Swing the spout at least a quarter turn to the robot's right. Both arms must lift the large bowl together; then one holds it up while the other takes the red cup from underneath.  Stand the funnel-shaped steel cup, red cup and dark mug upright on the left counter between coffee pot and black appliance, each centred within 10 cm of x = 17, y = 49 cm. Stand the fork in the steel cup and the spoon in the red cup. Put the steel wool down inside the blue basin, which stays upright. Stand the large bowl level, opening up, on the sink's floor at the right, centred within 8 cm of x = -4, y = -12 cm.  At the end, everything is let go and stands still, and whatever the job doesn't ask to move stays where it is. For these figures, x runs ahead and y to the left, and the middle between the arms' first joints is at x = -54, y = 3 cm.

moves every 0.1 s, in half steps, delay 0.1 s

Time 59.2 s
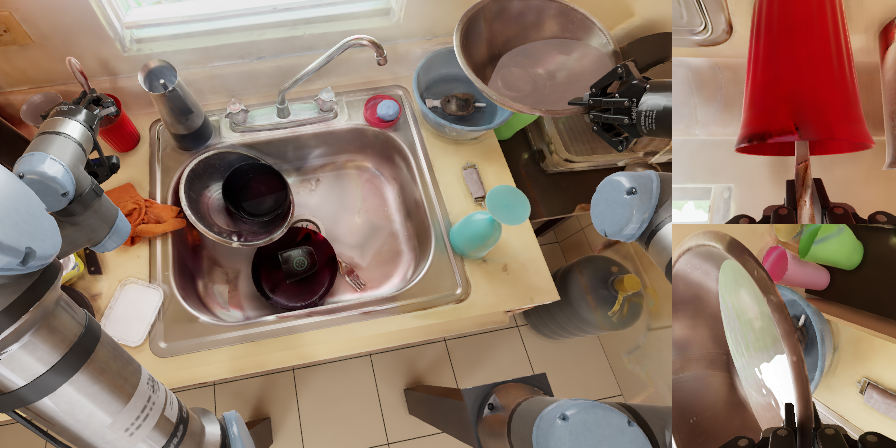C568 R597626353469571563531570436011 L377655384477542588403499474015

L501520498
L501512498
L501510498
L501508498
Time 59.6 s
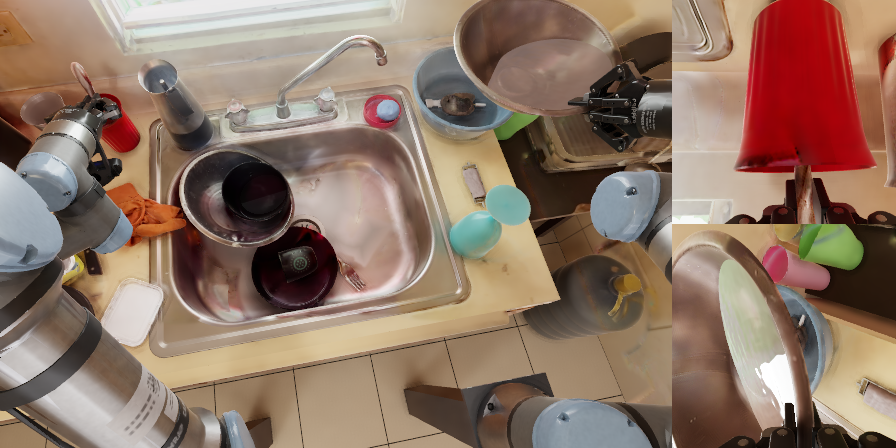C568 R597626353469571563531570436011 L377657384477544587403499474015

L501506498
L500504500
hold
hold
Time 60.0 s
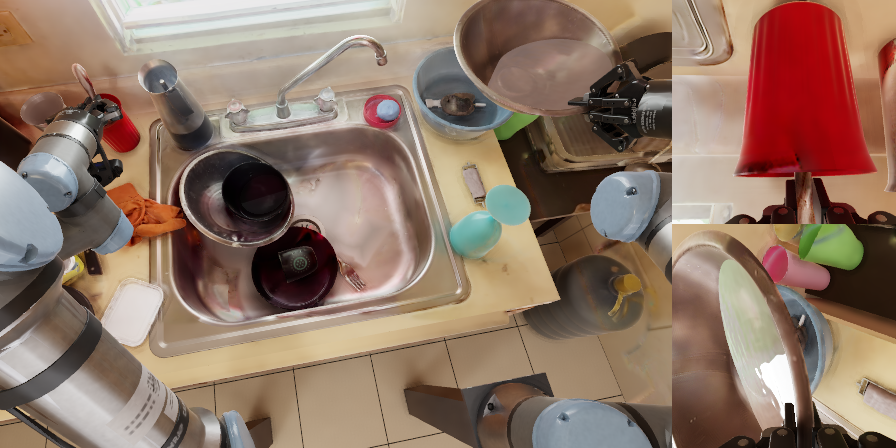C568 R597626353469571563531570436011 L377658383477545586403499474015

hold
hold
hold
L500498500500500500517
L500498500500500500517
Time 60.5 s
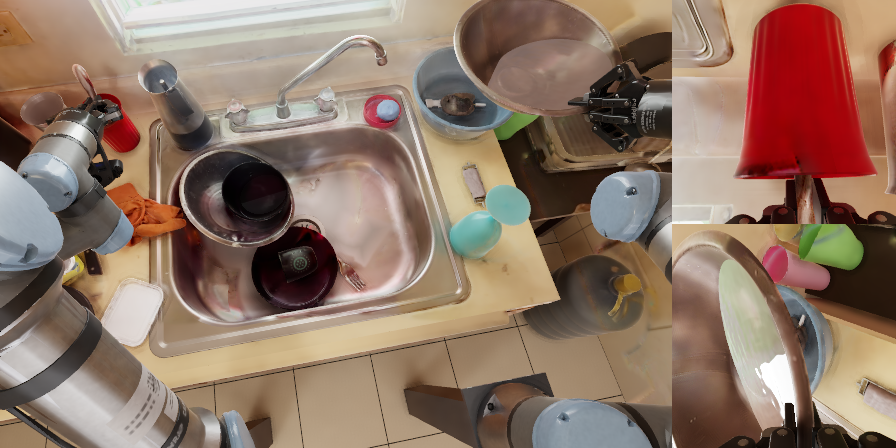C568 R597626353469571563531570436011 L377658383477545586403499474015

L500498500500500500517
L500498500500500500517
L500492496500500500510
L502488490
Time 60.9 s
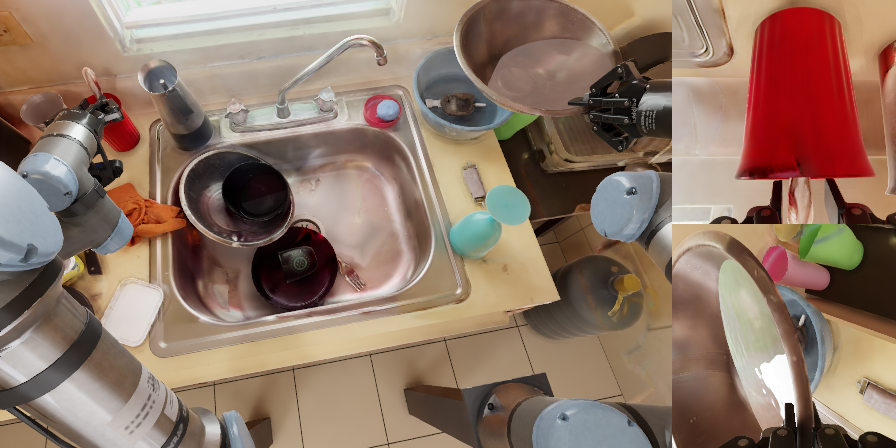C568 R597626353469571563531570436011 L377658383477545586403499474032

L512474468499502502500
L524464447497502503500
L551456418490508513500
L578452397484514521500
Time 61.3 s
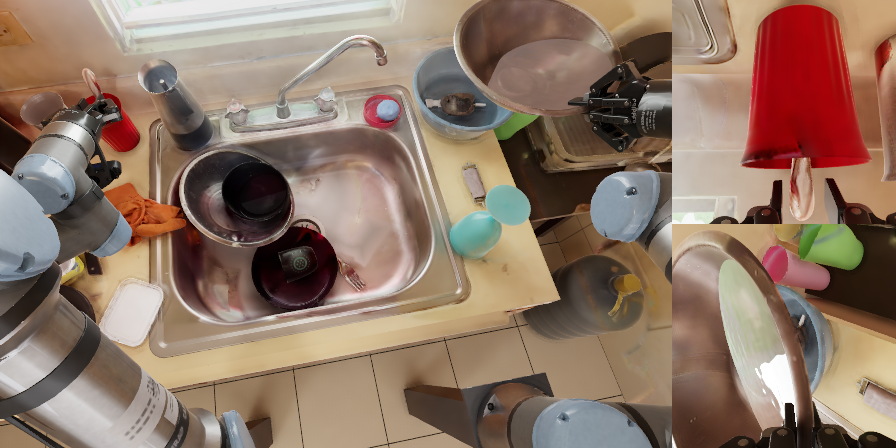C568 R597626353469571563531570436011 L378655380477545586403498475032

L611462382473524536500
L642472373463532547500
L664488373454540556500
L677500372449548563500
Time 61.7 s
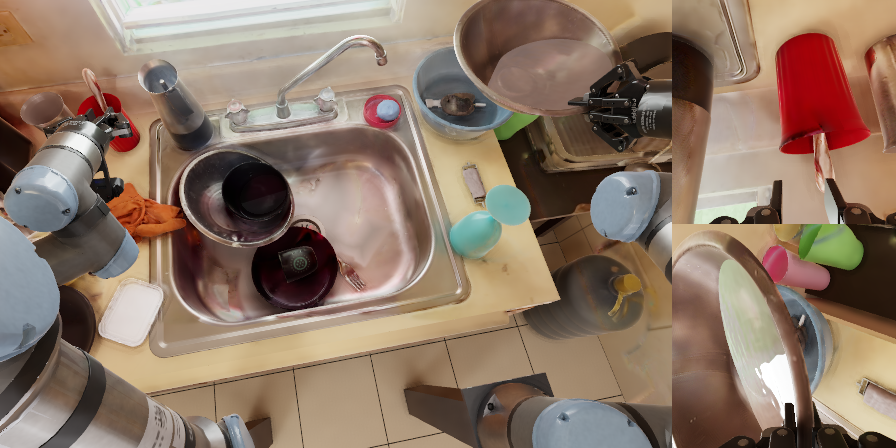C568 R597626353469571563531570436011 L390650368478551583403484484032

L686514376445556567500
L690522378442562570500
L693532382439570571500
L694538384436576572500
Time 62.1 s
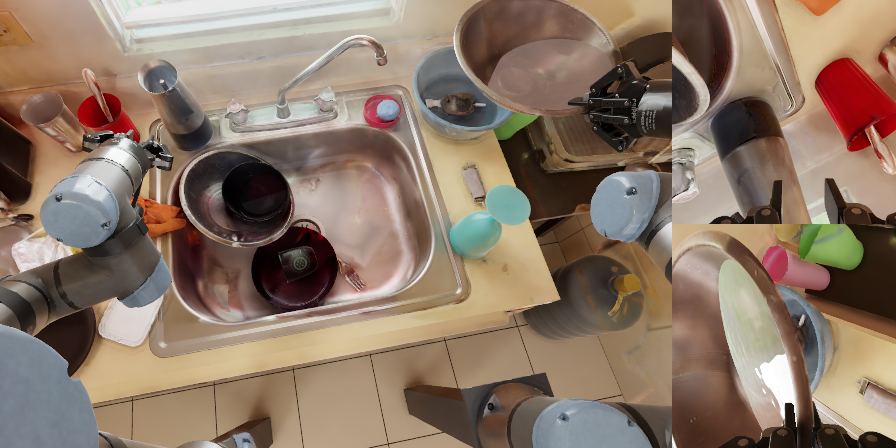C568 R597626353469571563531570436011 L412651353480563575410457511032

L695544387434584571500
L694550389433588568500
L695558391433594564505
L693564395435598560505
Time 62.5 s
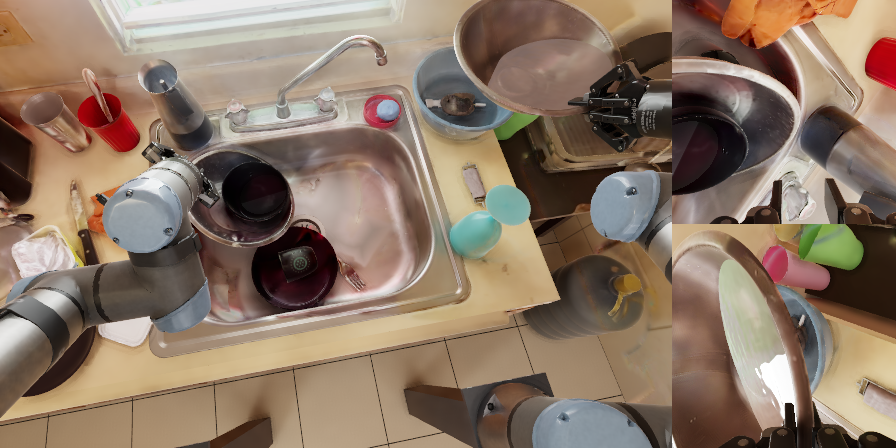C568 R597626353469571563531570436011 L436656340483576562436443552032

L691570400437604557507
L690576402437606550507
L688584406440608545500
L686592407440608541500
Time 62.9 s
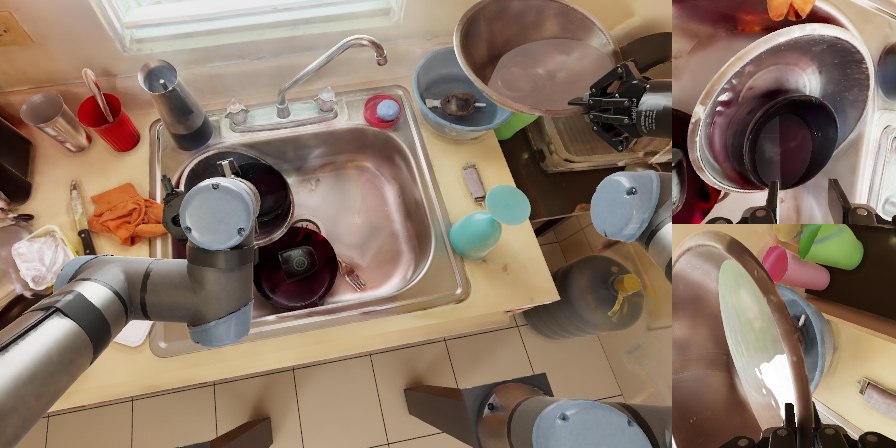C568 R597626353469571563531570436011 L459664328486587547479451585038

L683602412443608533500
L680610415445608530500
L674622419448604522500
L670630422450602517500
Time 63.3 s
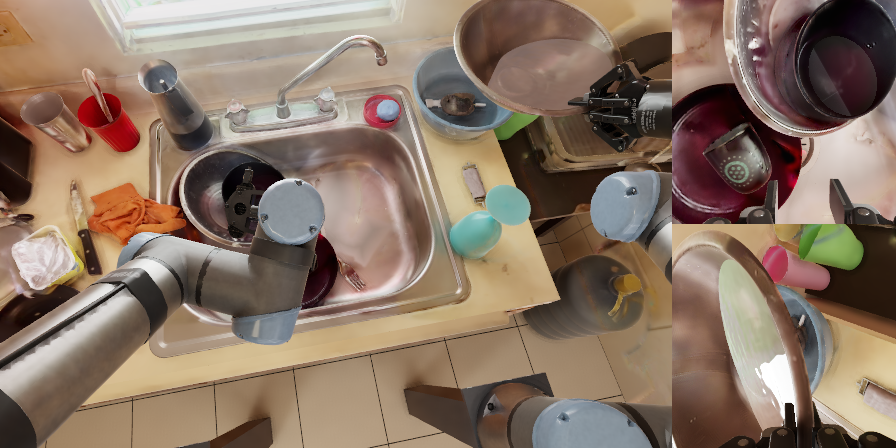C568 R597626353469571563531570436011 L481675318490595530526474593039

L659644427455594512500
L649654430459590508500
L624654440464576506500
L604652451472564503500
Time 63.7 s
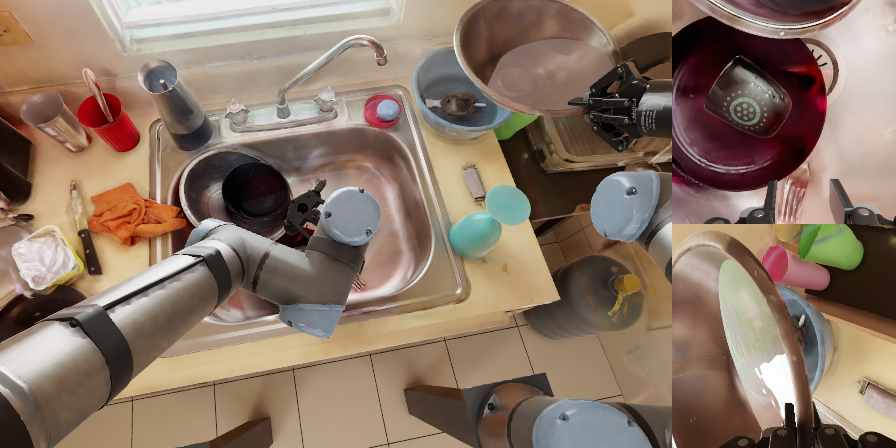C568 R597626353469571563531570436011 L501692310493599514562493578039

L571624464479546502500
L548598478487530500500
L526564486491518500500
L514540493496510500500
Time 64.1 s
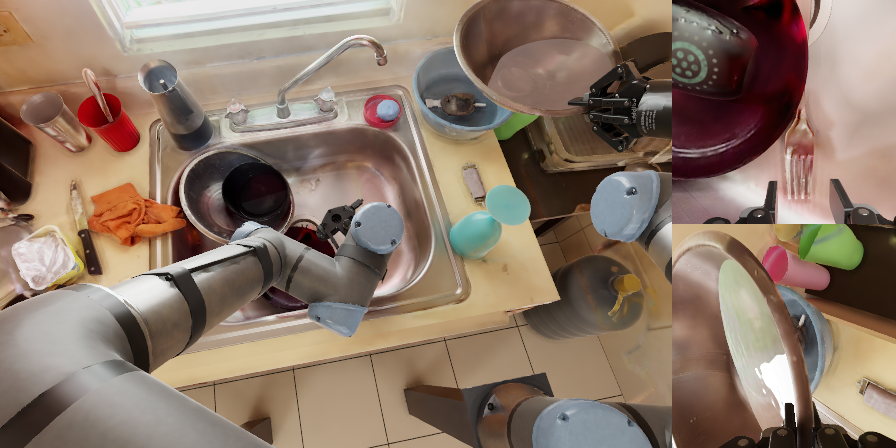C568 R597626353469571563531570436011 L511707305494600506577501563039

L506522496
L503512497
L503506499
L501504498
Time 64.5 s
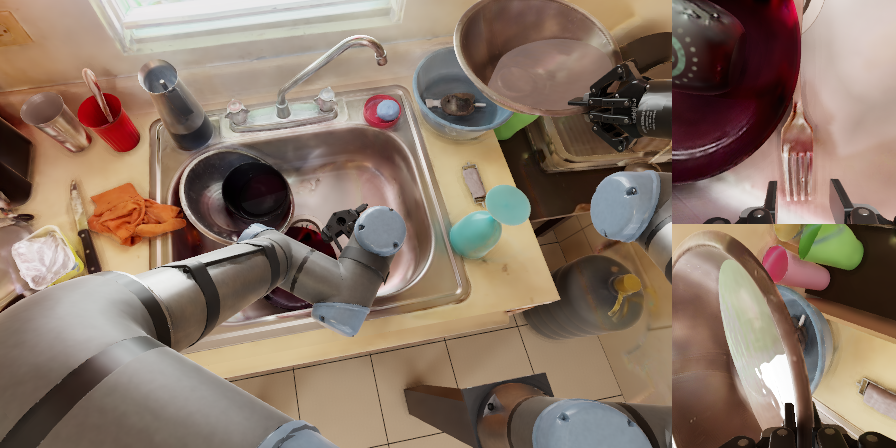C568 R597626353469571563531570436011 L512711304494600505579502561039

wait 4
L498506499
L498514499
L496532500
L495548502
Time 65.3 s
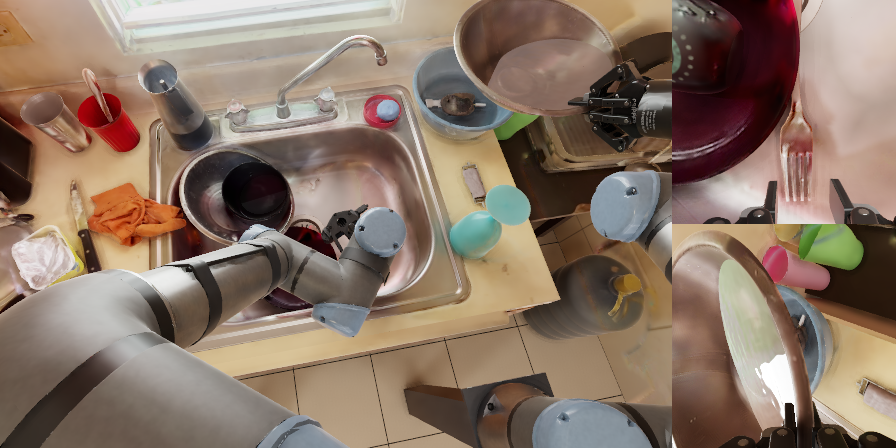C568 R597626353469571563531570436011 L512712304494600505579501561039

L495560502
L494566504
L495558502
L495548502
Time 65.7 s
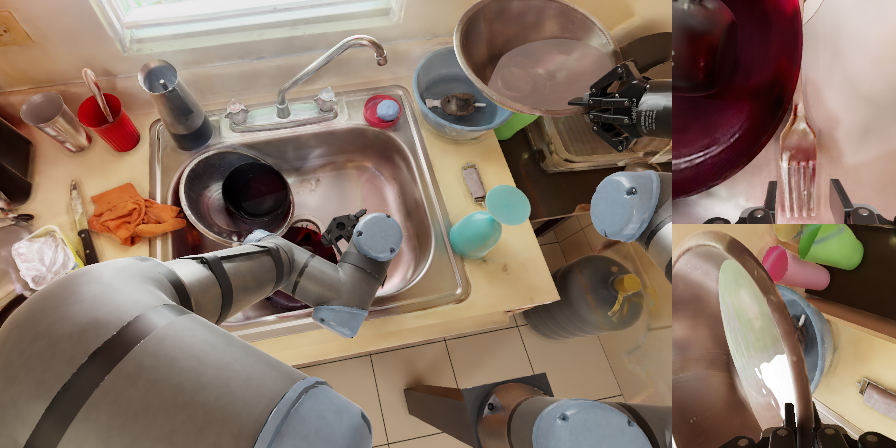C568 R597626353469571563531570436011 L512718304494600505580501561039

L496534500
L497522501
L497514501
L497508501
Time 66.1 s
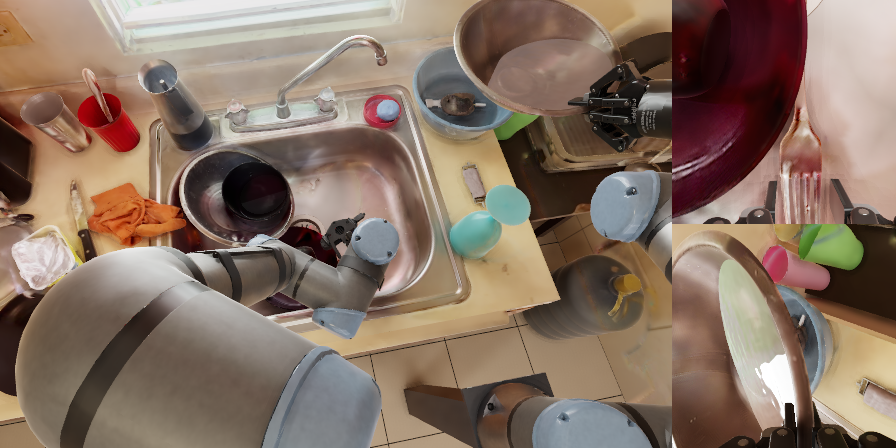C568 R597626353469571563531570436011 L511723304494600505580502561039

L497504501
hold
L497500501500500500461
L500500500500500500461
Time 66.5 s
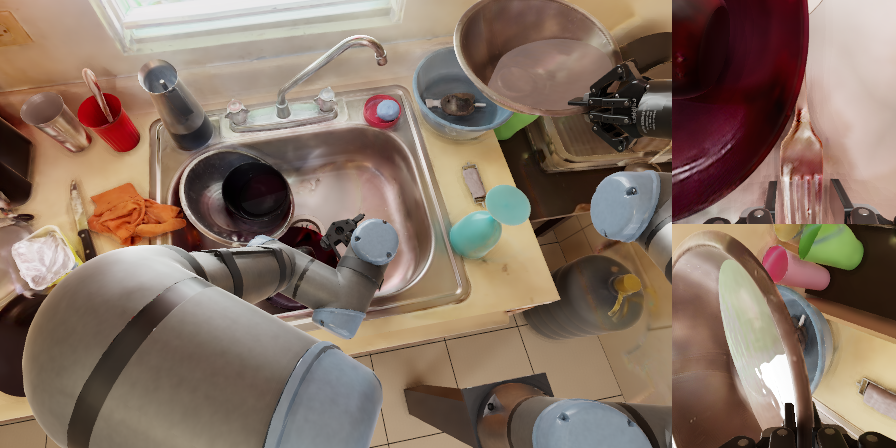C568 R597626353469571563531570436011 L511723304494600505580502561039

L500500500500500500461
hold
L500500500500500500475
L500500500500500500475
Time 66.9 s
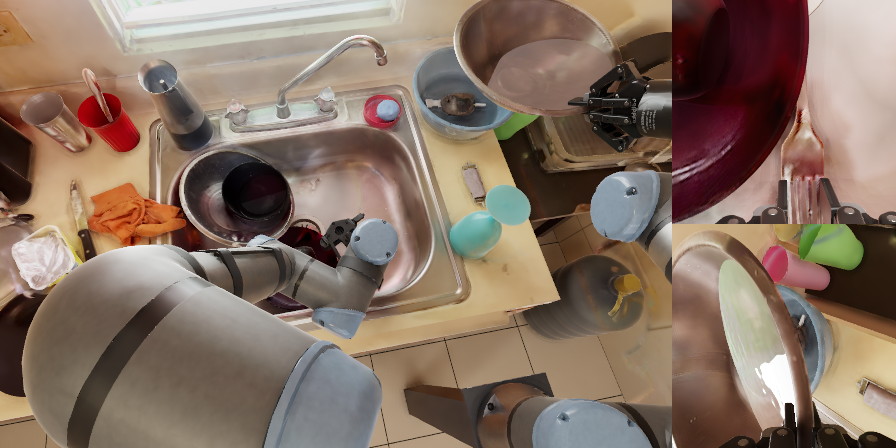C568 R597626353469571563531570436011 L511723305494600505580501561025

L500496500500500500475
L500494500
L505480504
L510468507
L524444520
L536424532
L546410539
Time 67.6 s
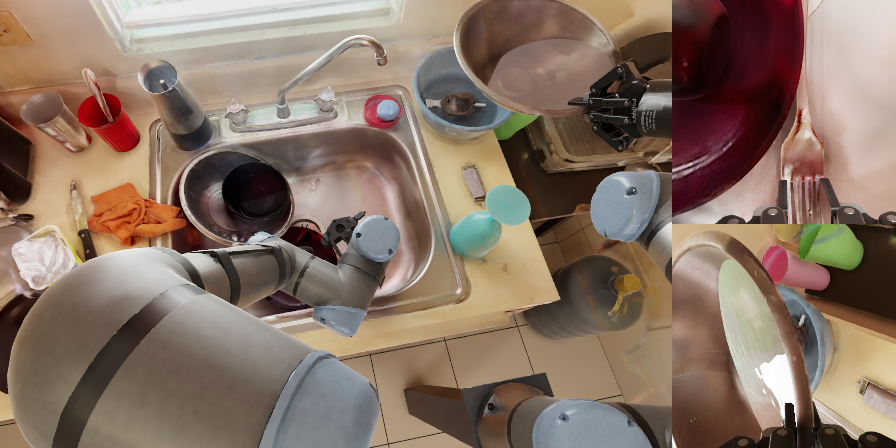C568 R597626353469571563531570436011 L512720305494600505580502561025

L553402544
L547414537
L539428531
L528450521
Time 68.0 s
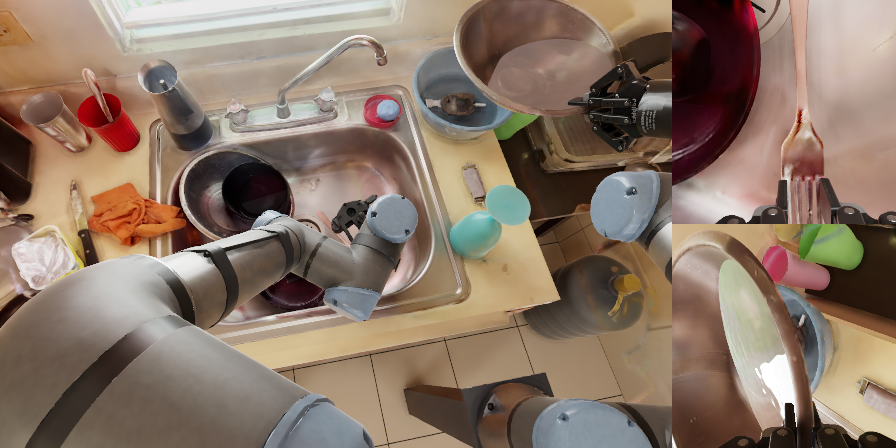C568 R597626353469571563531570436011 L517710310494600505580502561025

L518468515
L511480509
L506488505
L505492504
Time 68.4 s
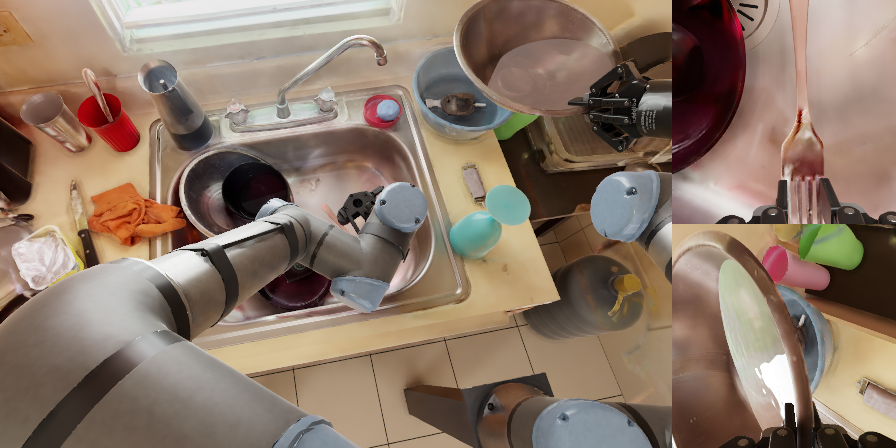C568 R597626353469571563531570436011 L520706312494600505580502561025

L504494502
hold
hold
hold
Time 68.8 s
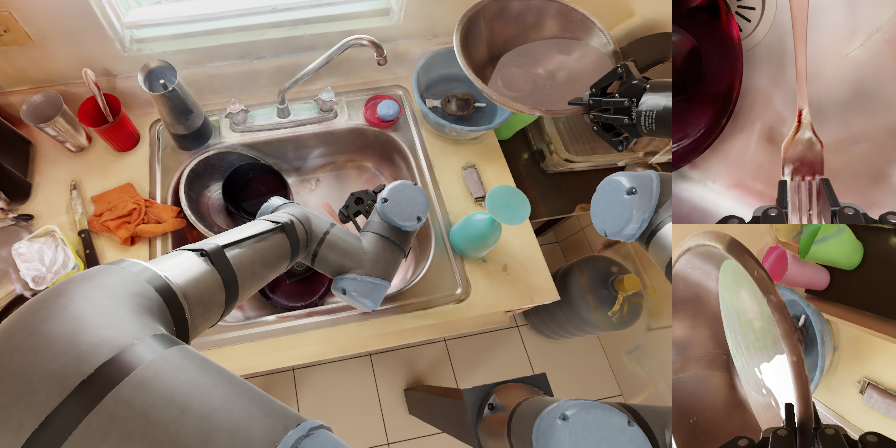C568 R597626353469571563531570436011 L520705312494600505580502561025

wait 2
L494488499
L488472501
L471434502
L452400504
L422368508504492500490
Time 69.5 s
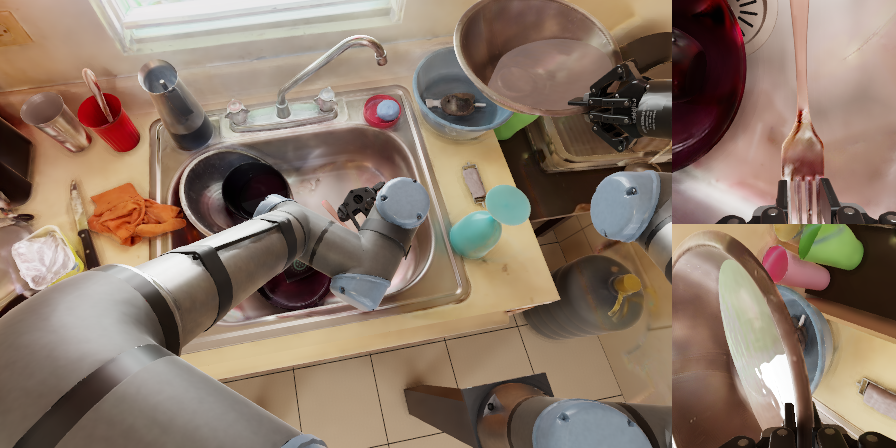C568 R597626353469571563531570436011 L519701312494600505579501561025

L399346513508484502490
L373340517515470500490
L356338522522458501490
L343344527529444498490
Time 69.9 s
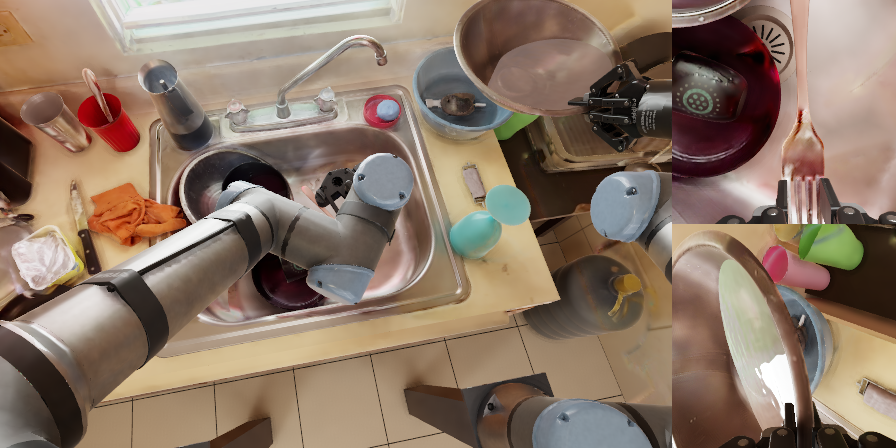C568 R597626353469571563531570436011 L508684314494599508576499565025

L332350531534434498490
L326358535540426494490
L320364538544422491490
L315370543548418487490
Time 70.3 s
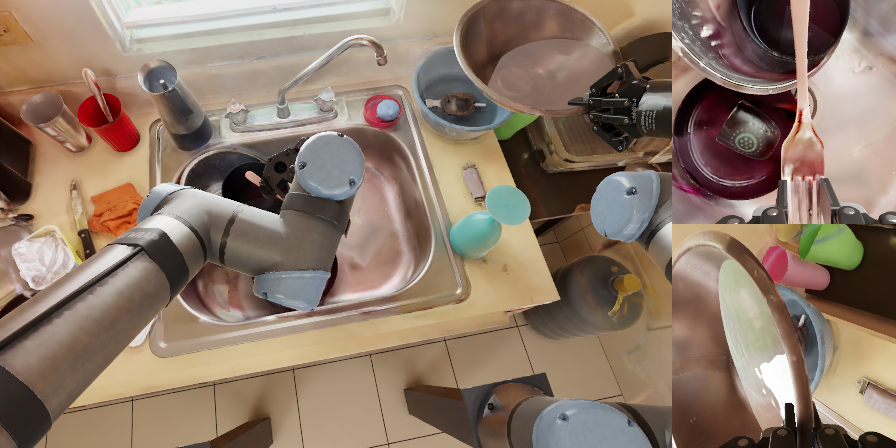C568 R597626353469571563531570436011 L489665318491598520557488582025

L313374548550414483490
L309380551552412478490
L308384555556410473490
L305388560559410468490
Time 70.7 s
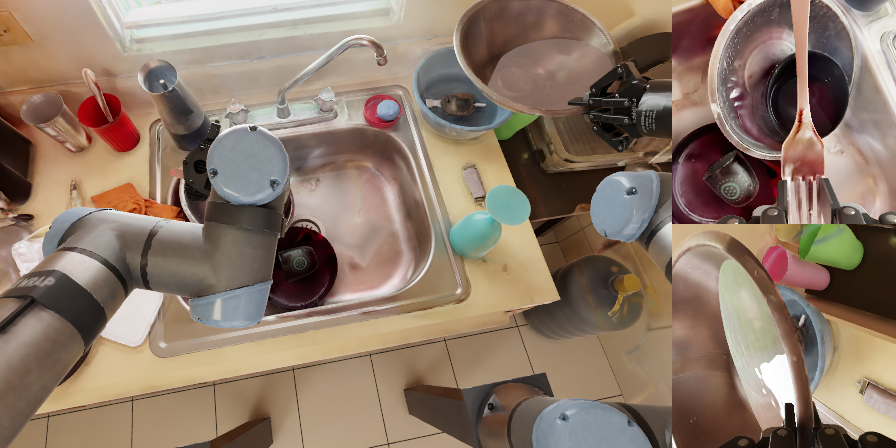C568 R597626353469571563531570436011 L467650324488592536524468591026

L304392562561410462490
L304396567564412457490
L303400570564414452490
L303404575565416449490
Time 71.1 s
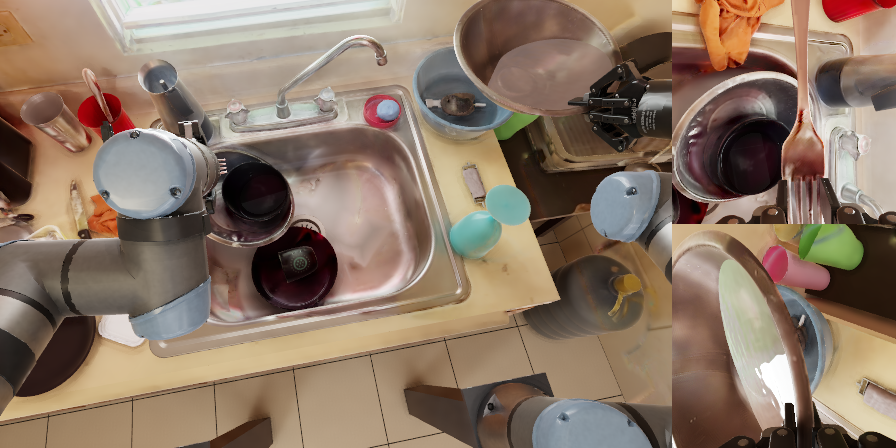C568 R597626353469571563531570436011 L444637332484583553484445582026

L301408578567420445490
L300412582567424440490
L301418585569428437490
L301424589568434434490
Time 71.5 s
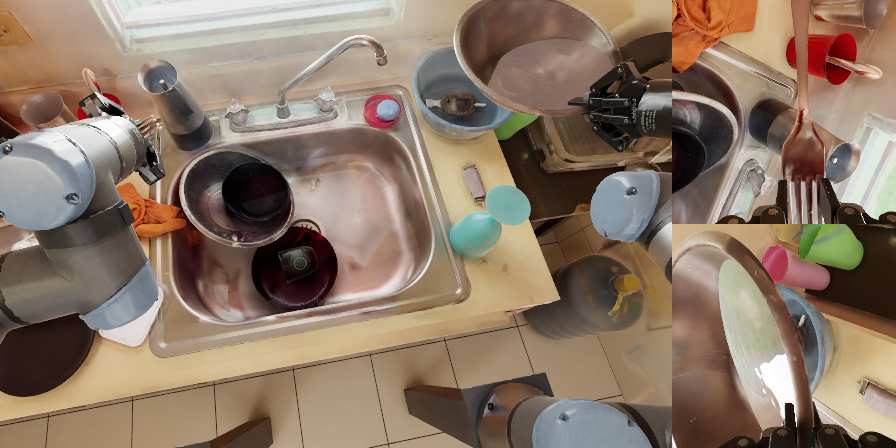C568 R597626353469571563531570436011 L420625342480570569446434552026

L301428594567438432490
L300430600567446432490
L300434604565450431490
L302442610562456432490
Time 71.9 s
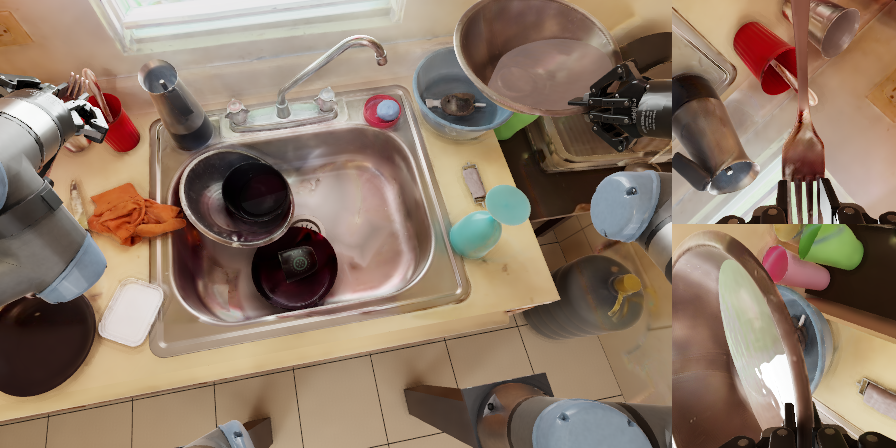C568 R597626353469571563531570436011 L397616353478555581419443516026

L304448615561460433490
L308458621558466436490
L312464627555470437490
L326484625548476443490
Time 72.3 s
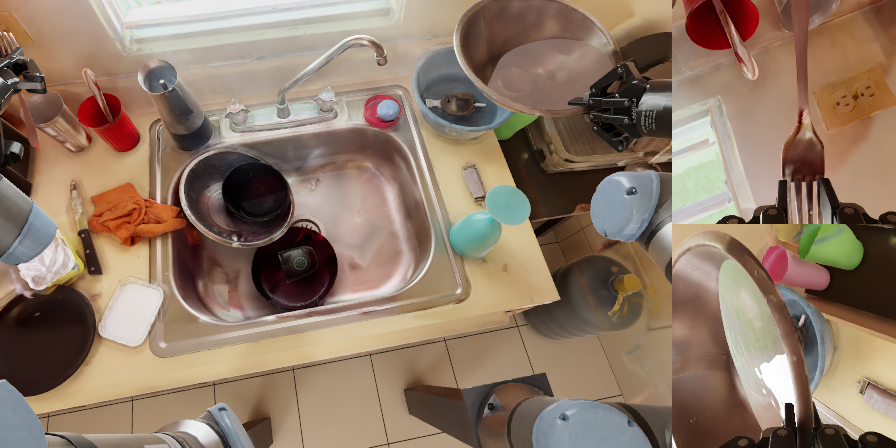C568 R597626353469571563531570436011 L374609367476539589406467489026

L341500621541482448490
L375534601529486461490
L406562580518490471490
L438590558505494480490
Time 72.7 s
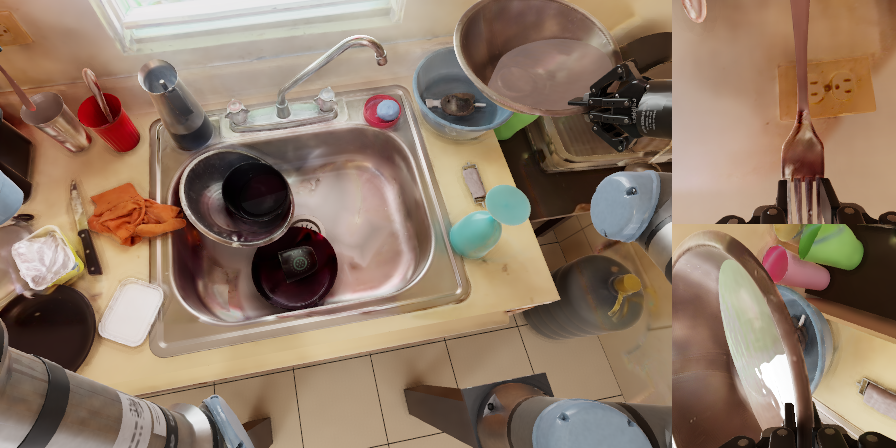C568 R597626353469571563531570436011 L355608382475528593403491477026

L462608540495496487490
L479618528489498491490
L487622518484500493490
L493624515481500493490
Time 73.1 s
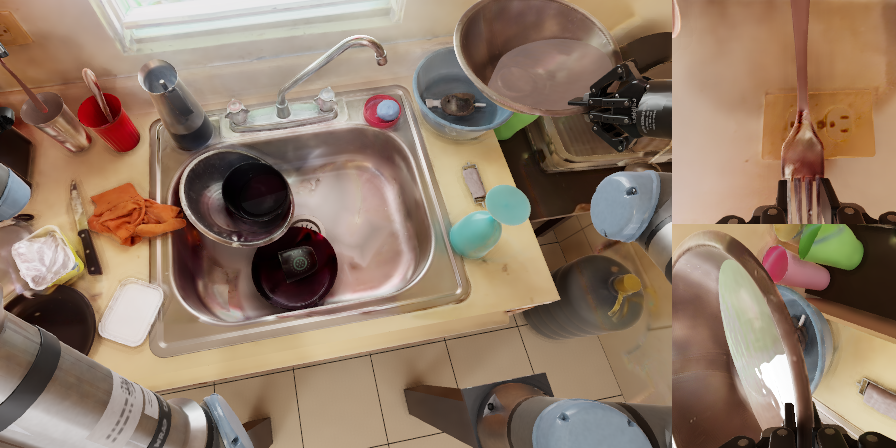C568 R597626353469571563531570436011 L349620387475530592403498474026

L496622514479500493490
L497616512478500494490
L498610510480500495490
L498590508485500495490
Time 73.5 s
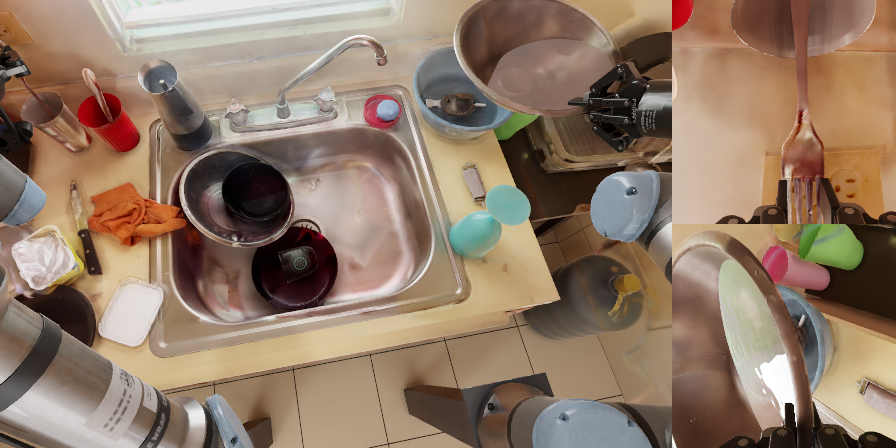C568 R597626353469571563531570436011 L348634389476538589403499475026

L498570505486500496490
L498548504492500498490
L498530504
L499518502
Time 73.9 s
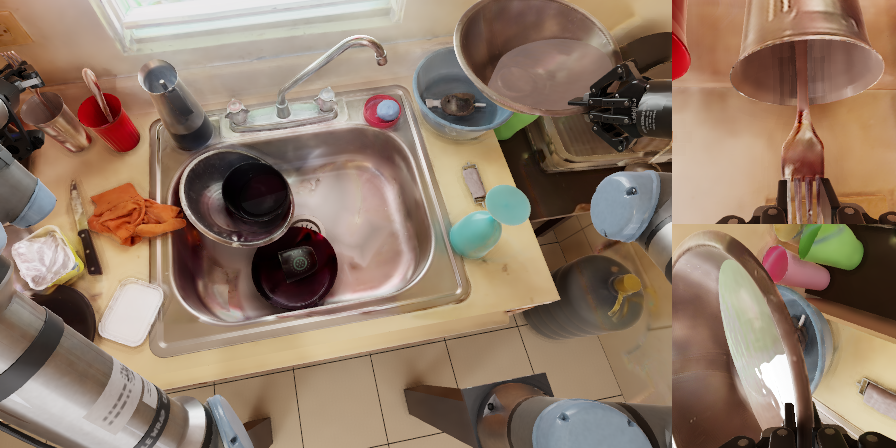C568 R597626353469571563531570436011 L348642390476543587403499475026

L499510502
L499508502
L500506500
L500504500
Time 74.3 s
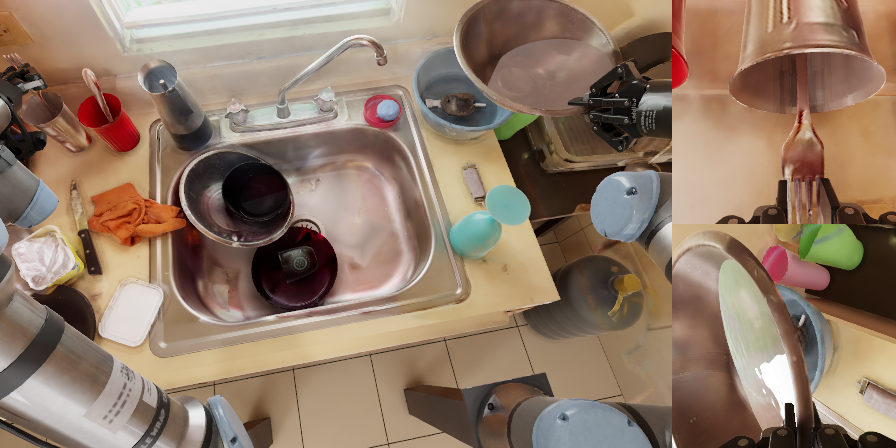C568 R597626353469571563531570436011 L348644390476543587403498475026

hold
hold
hold
hold
L500500500500500500517
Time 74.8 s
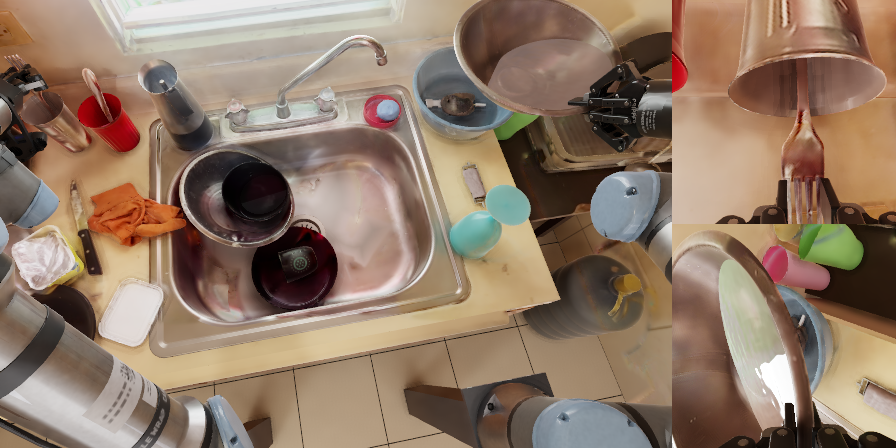C568 R597626353469571563531570436011 L348644390476544587403498475026

L500500500500500500517
L500500500500500500517
L500500500500500500517
L501494494500500500513
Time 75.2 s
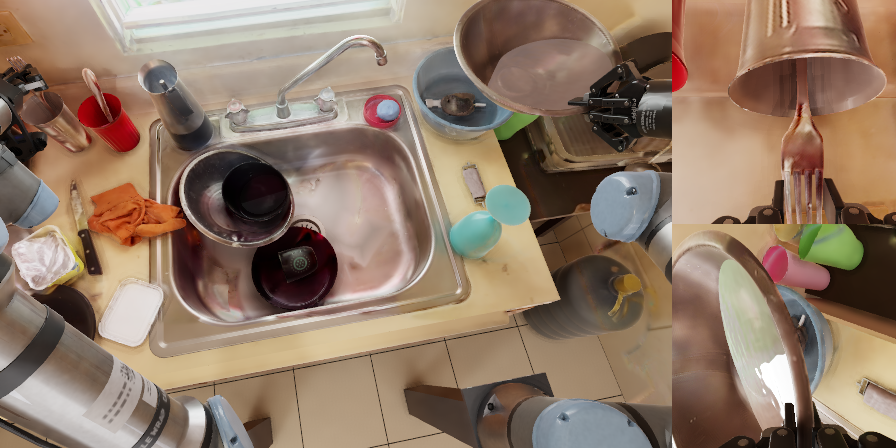C568 R597626353469571563531570436011 L348644390476544587403498475043

L503490488
L513480466
L523468445
L547470412499500493500
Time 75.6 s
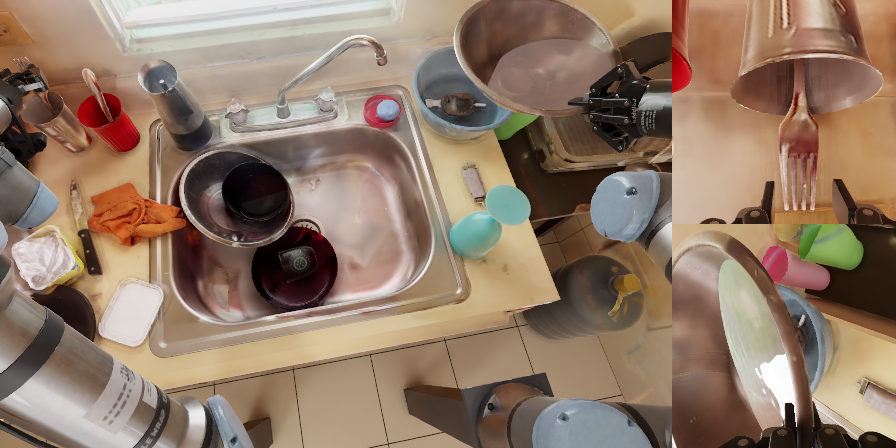C568 R597626353469571563531570436011 L349643389476544587403498475043

L570476385500500487500
L598494362496498470500
L621510346496496456500
L636526338491492439500
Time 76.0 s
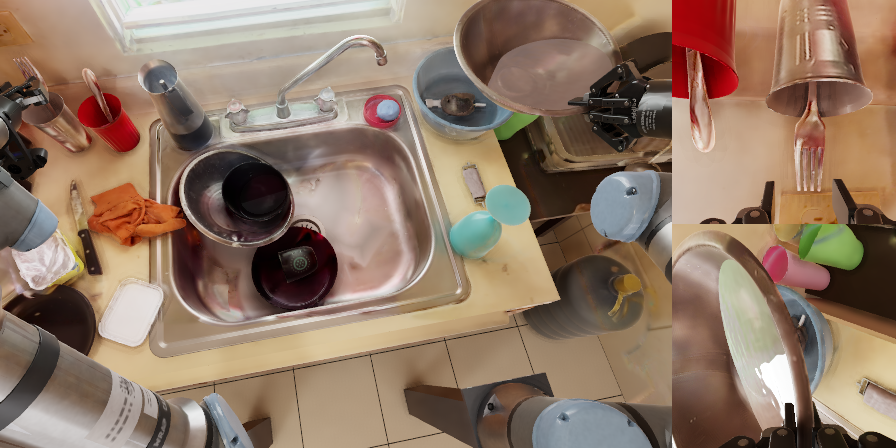C568 R597626353469571563531570436011 L356641376479545587403503475043

L646536334488490424500
L653546335482486410500
L657552334479482402500
L658558337471478394495
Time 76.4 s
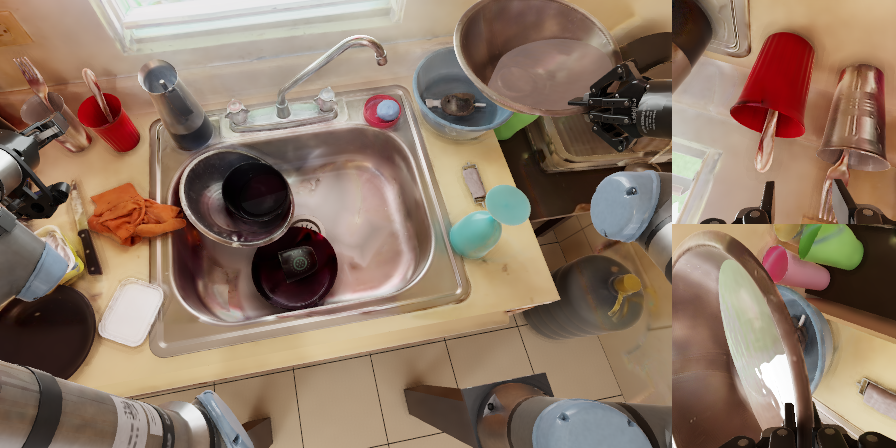C568 R597626353469571563531570436011 L373644357490554584409530470043

L659562340467474390495
L662570343459470389493
L663574346453466386490
L665582351445462389500
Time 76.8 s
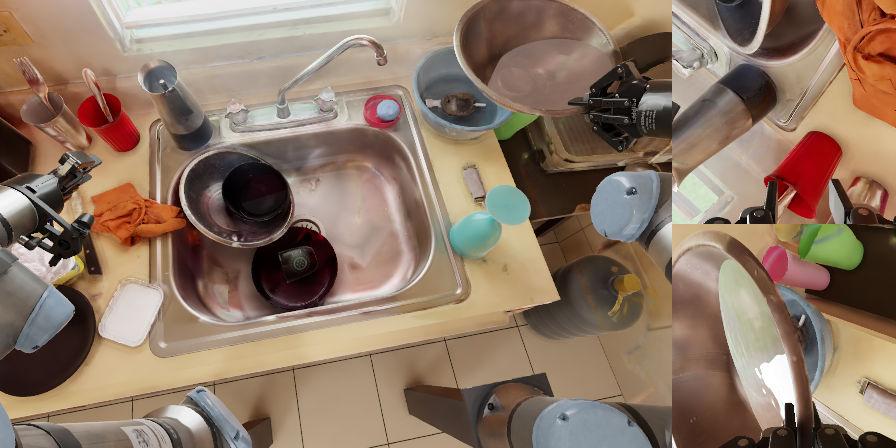C568 R597626353469571563531570436011 L392652338509565575433560456038

L665588356438460390500
L666594363432458394500
L668600368428456399500
L669608377423456408500
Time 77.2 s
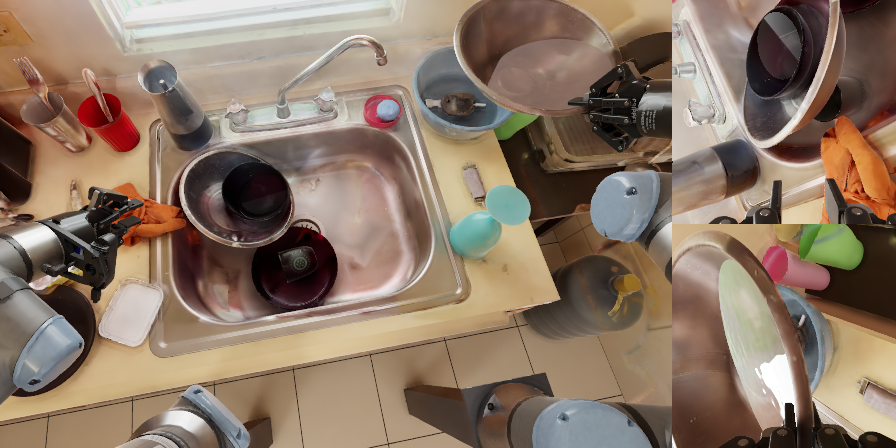C568 R597626353469571563531570436011 L414664319533573560478567429033

L669616386419456412500
L671624400417458422500
L671632411416460429500
L670638431419464437500
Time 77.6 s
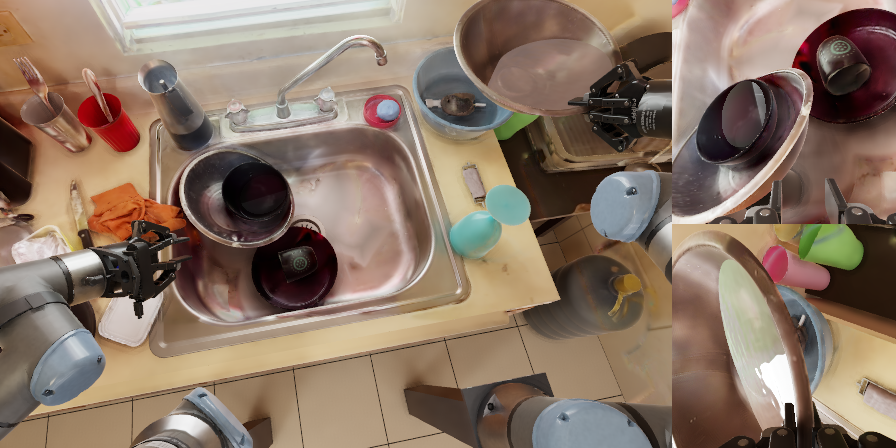C568 R597626353469571563531570436011 L434678306551575542513542410033

L671644444422466444500
L659636465432472456500
L648630480442476464500
L615602489458484476500
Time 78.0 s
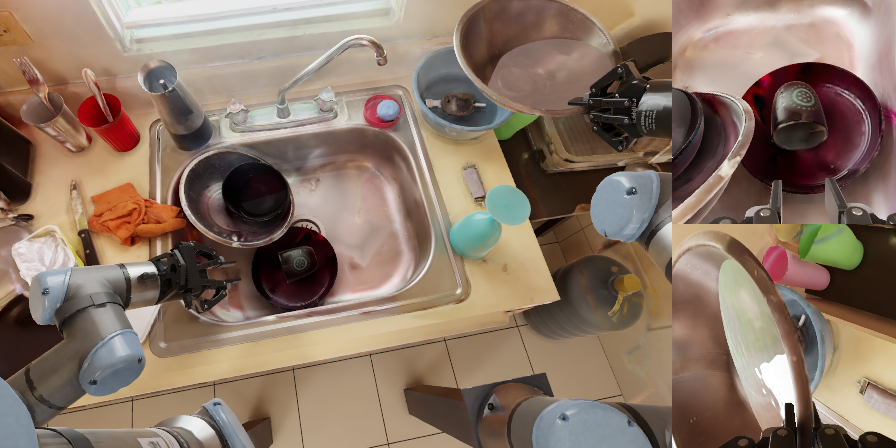C568 R597626353469571563531570436011 L453695300563573527531508405033

L588580496470490484500
L555550501482494492500
L532530502491496496500
L517516501
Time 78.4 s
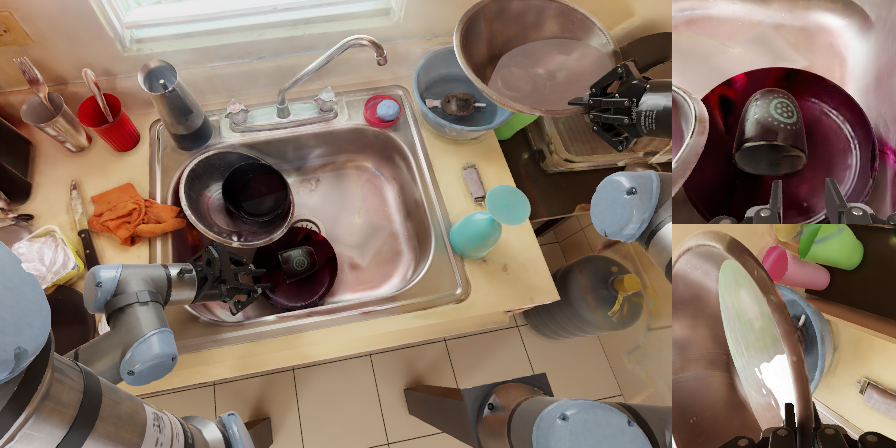C568 R597626353469571563531570436011 L463703300566572521535495406033

L508508502
L504502500
L503500499
hold
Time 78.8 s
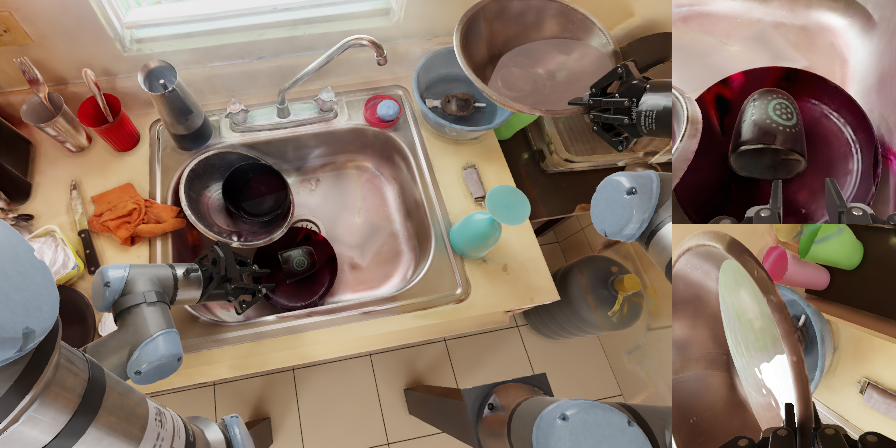C568 R597626353469571563531570436011 L464705300566572521536494407033

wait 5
L504504502
L509510504
L523524506
L535536510
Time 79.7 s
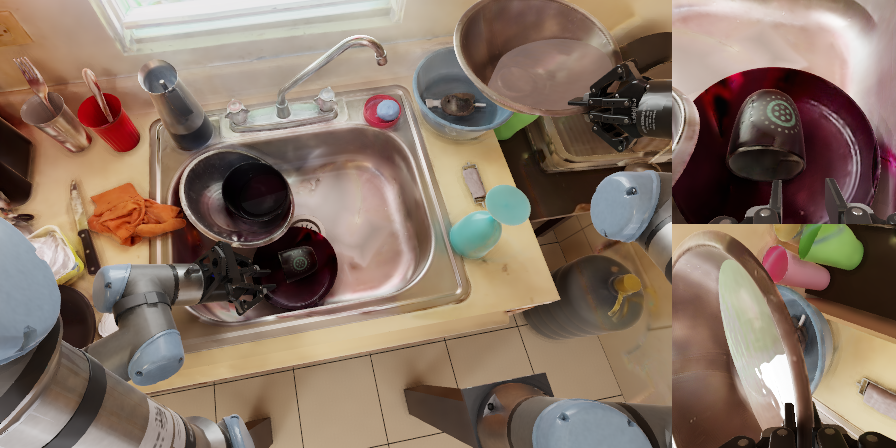C568 R597626353469571563531570436011 L465705300567572521536494407033

L547548513
L554554516
L552552515
L546548515
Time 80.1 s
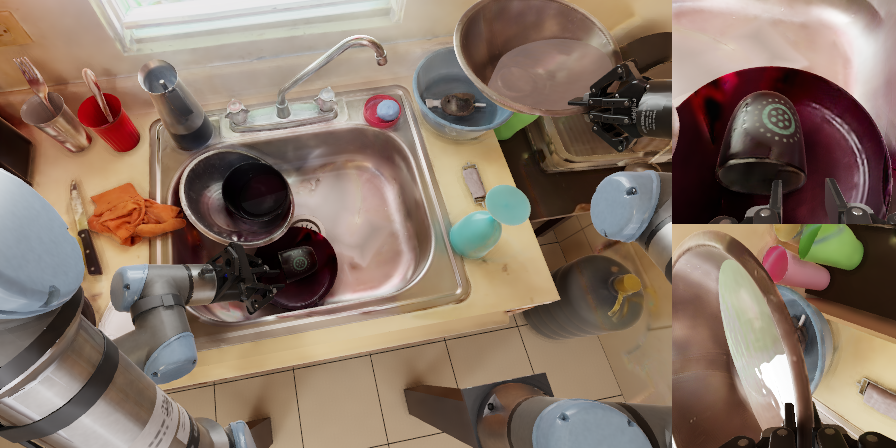C568 R597626353469571563531570436011 L470710301566572521536494407033

L534538511
L524528509
L515518505
L509510504
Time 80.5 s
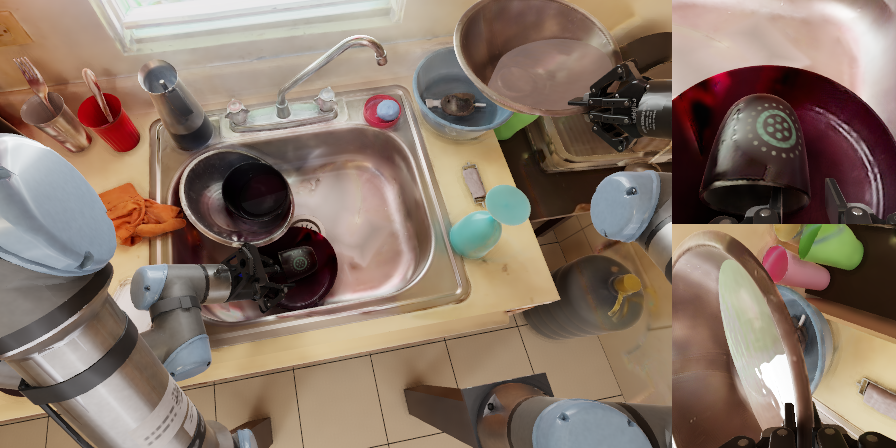C568 R597626353469571563531570436011 L475715302566572521536494407033

L505506502500500500468
L504502502500500500468
L501502503500500500468
hold
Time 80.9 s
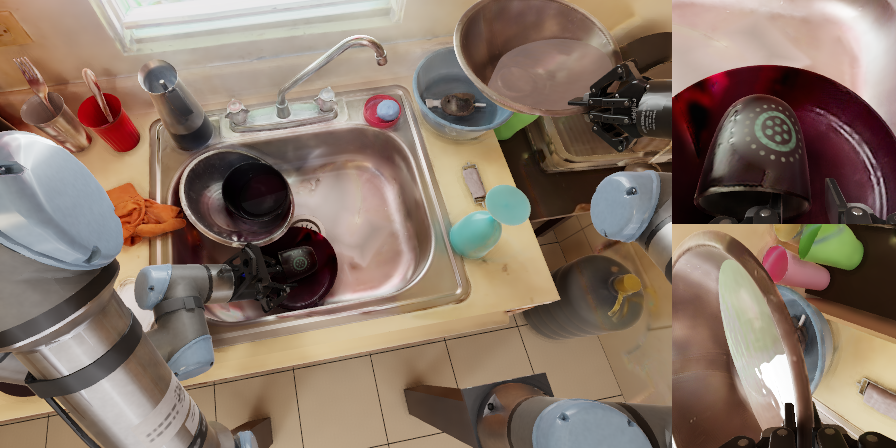C568 R597626353469571563531570436011 L475715302566572521536493407026

L499500502500500500481
L500500500500500500492
L496496498500500500492
L495490496500500500492
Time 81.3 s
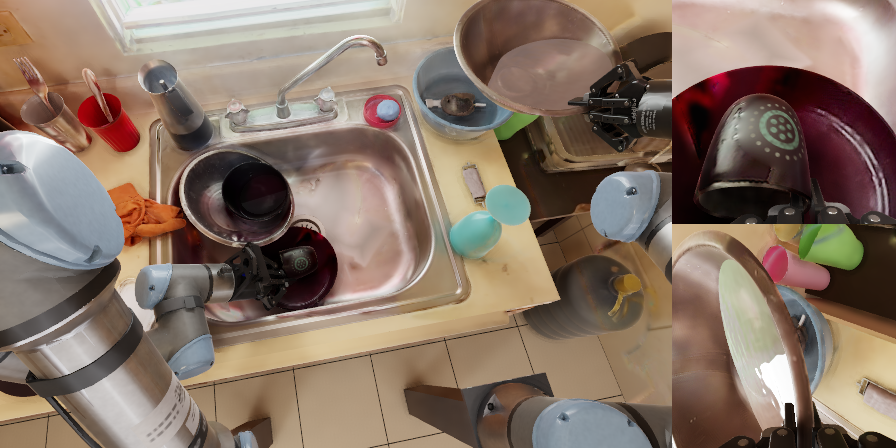C568 R597626353469571563531570436011 L476716303567572521536494407009

L487468490
L482446483
L473424477
L469408472
